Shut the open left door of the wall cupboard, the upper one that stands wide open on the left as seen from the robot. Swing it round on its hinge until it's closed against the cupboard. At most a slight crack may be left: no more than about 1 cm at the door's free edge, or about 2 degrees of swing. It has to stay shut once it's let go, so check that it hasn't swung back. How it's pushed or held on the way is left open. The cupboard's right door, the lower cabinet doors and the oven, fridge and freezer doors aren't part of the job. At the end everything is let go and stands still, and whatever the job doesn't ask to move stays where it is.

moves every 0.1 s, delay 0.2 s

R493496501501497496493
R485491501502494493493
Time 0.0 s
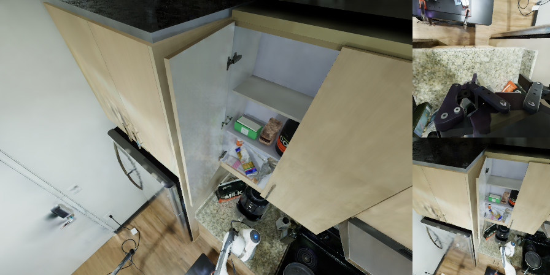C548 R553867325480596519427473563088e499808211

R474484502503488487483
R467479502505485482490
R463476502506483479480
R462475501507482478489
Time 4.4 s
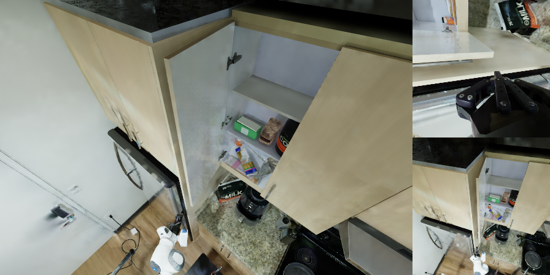C548 R460805353531534589489594468000e488820192

hold
hold
hold
hold
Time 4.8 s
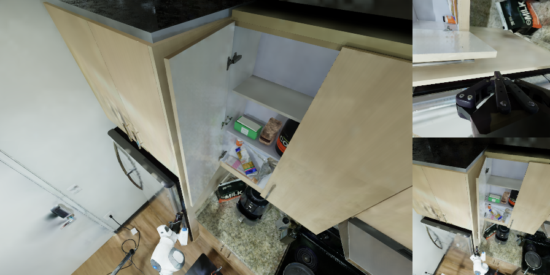C548 R460804354531534589489594468000e488819194

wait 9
R503500509
R507500519500500501500
R510500530
R512500537
R512500540
R510499541
R511498531
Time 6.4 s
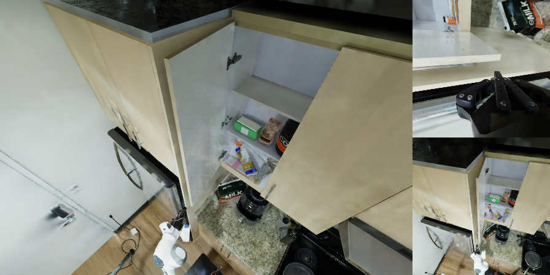C548 R465804361532534589489594468000e487817198

R514497522
R516497509
R519496500
R523497493
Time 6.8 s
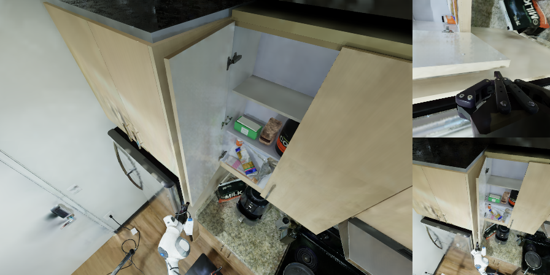C548 R469805368532534589488594468000e487815202

R526501488
R532503483
R536504480
R541505478
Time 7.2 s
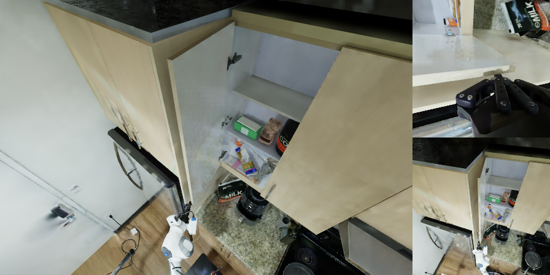C548 R475803366531534589489594468000e489815200

R544506477
R547506478
R549507479
R541507482
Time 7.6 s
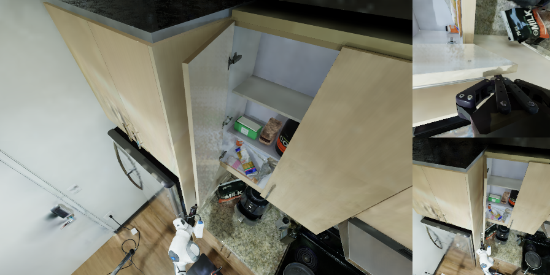C548 R487802361532533589490594469000e493817195

R541508484
R542508486
R543508487499498502500
R546508488499498502500
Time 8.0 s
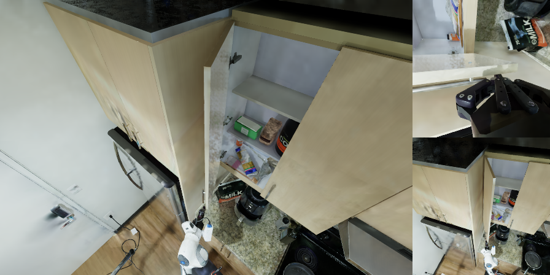C548 R500802357533533589490594469000e497818190

R547508490499498502500
R546508492499498502500
R546508495499498502500
R545508497499498502500
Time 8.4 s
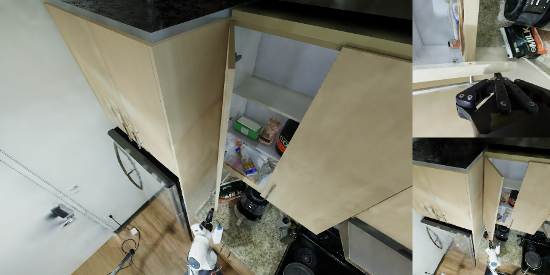C548 R515802354533533589490594469000e500819187

R544508499499498502500
R544508502499498502500
R544508506499497502500
R543508509499497502500
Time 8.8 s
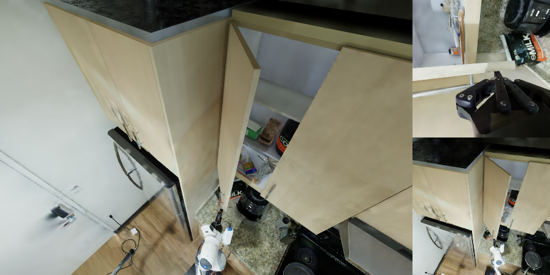C548 R529802353533533588489594469000e504819186

R543508513499497502500
R543508517499498501500
R542507519
R542505522
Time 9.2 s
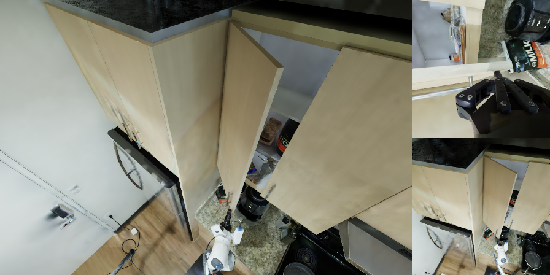C548 R544803354532533589489595469000e509818188

R543503525
R542502527
R542501530
R541501533
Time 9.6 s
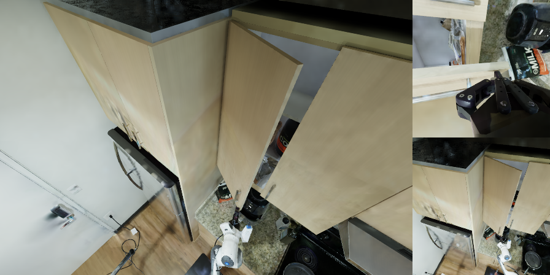C548 R557804357533533589489594469000e514815192

R538501533
R538501536
R537501538
R529501533
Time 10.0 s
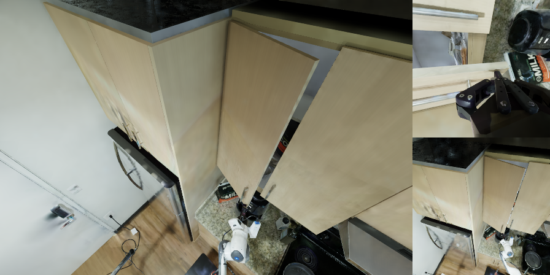C548 R570804363533533589489594469000e520811199

R528501535
R527500536
R520500529
R519500530
